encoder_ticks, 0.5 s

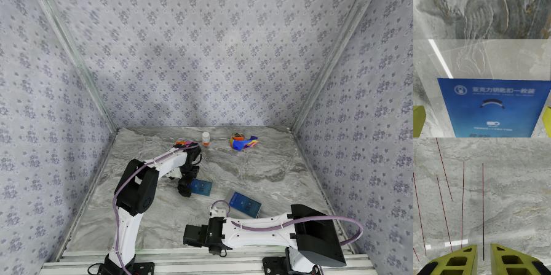R joints 79 99 61 -53 20 86, 114 -31 39, 34 -8 -94, -14 -99 4, 9. L joints -32 125 95 -60 9 -105, 340 73 15, -10 -12 -99, 96 -27 -6, 92. Camera -76 25 811, 68 -3 -73, -3 -100 1
2943,3174,2746,1446,2279,3029,9,1689,3471,3127,1361,2156,857,92

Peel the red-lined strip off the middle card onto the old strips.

2944,3165,2756,1442,2294,3029,0,1691,3465,3126,1385,2155,847,93
